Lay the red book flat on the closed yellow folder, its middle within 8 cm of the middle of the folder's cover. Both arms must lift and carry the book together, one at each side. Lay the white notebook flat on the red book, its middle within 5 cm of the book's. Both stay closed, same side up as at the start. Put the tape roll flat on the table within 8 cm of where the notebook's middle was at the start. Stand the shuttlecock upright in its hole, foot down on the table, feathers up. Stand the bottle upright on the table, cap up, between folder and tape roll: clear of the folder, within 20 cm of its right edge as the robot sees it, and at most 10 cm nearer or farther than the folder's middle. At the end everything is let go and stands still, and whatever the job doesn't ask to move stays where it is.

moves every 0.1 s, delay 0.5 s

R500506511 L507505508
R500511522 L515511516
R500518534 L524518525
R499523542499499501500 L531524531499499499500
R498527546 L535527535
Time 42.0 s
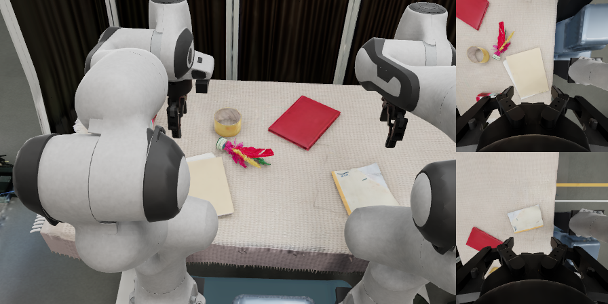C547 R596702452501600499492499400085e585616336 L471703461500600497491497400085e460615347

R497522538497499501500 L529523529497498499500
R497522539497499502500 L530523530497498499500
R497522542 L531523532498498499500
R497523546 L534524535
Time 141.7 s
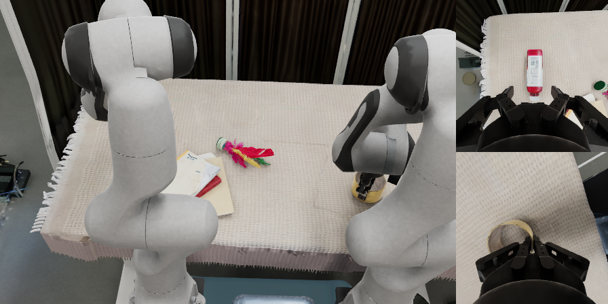C547 R597768457500600499446499416005e589612396 L428742519503595531599500489085e459615415

R500502504
hold
hold
hold
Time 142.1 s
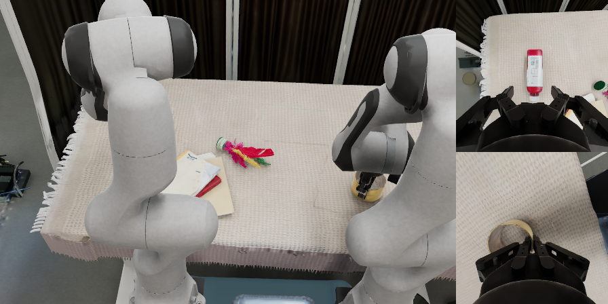C547 R597768459500600500447500415005e589612398 L428742519503595531599500489085e459615415

R501499499
R501499499
R501499499
R501499499
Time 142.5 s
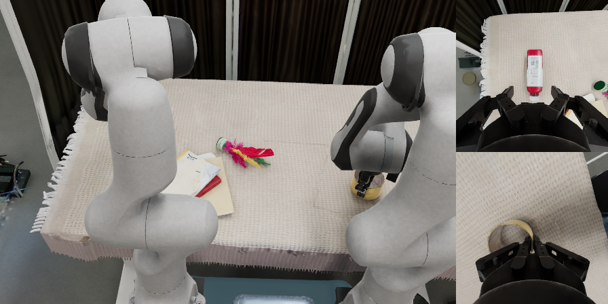C547 R597769460501600500447500415005e589613399 L428742519503595531599500489085e459615415

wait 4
R499499499500500501527
R499499499500500501527
R499499499500500500525
R499499499500500500516
R499499499500500500507
R499499499
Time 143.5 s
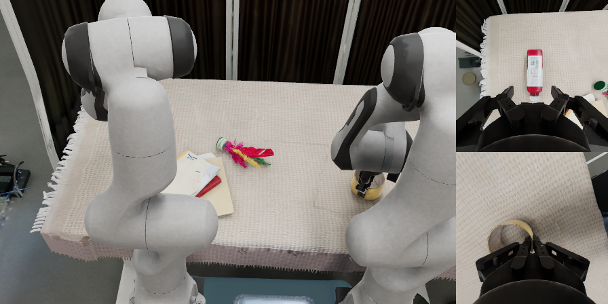C547 R597769460500600500447500415007e589613399 L428742519503595531599500489085e459615415

R499499499
R499499499
R499499498
R499499498
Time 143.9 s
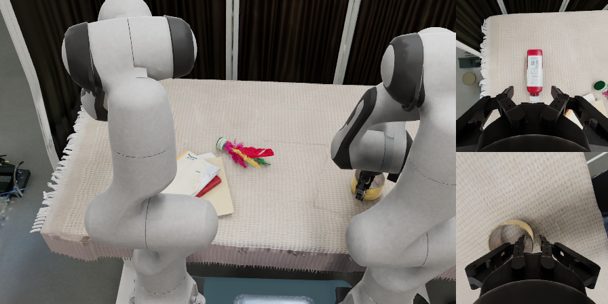C547 R597769460500600500447500415032e589613399 L428742519503595531599500489085e459615415

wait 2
R500489499
R500478500
R494466503
R488458505500501502500
R487462505
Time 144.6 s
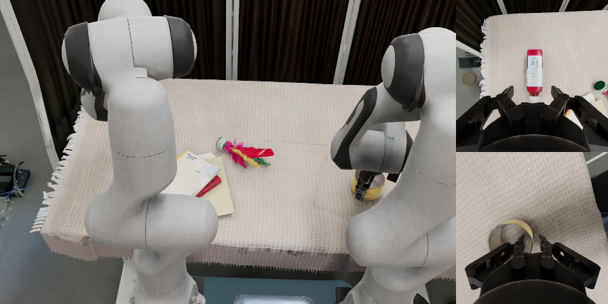C547 R597769460500600500447500415032e589612398 L428742519503595531599500489085e459615415

R476471510501501503508
R466482514501501503508
R457490517500501503506
R466496514499501503500
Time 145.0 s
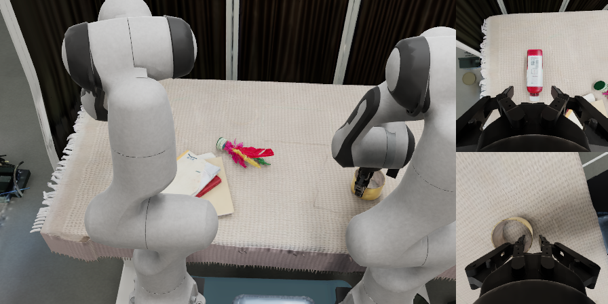C547 R595761461500600501448501415032e589610390 L428742519503595531599500489085e459615415

R465497517499501503506
R464497520499502504506
R459497523499502504506
R467499520498501503500
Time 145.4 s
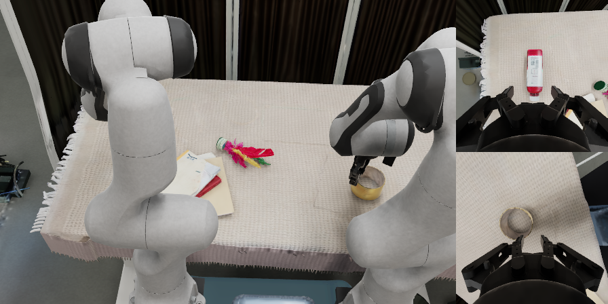C547 R588754464498600504448503415040e589609383 L428742519503595531599500489085e459615415

R465501521498501503506
R463501522498501504506
R458501525499502504500
R465502520498502503500
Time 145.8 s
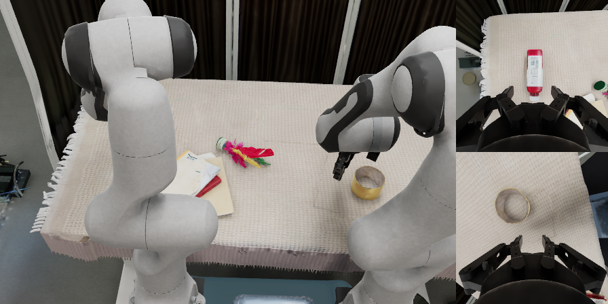C547 R577752468495600507448503415046e587609383 L428742519503595531599500489085e459615415

R463502521498501503506
R461502522498501504506
R456501525499502504500
R465503521498502504500
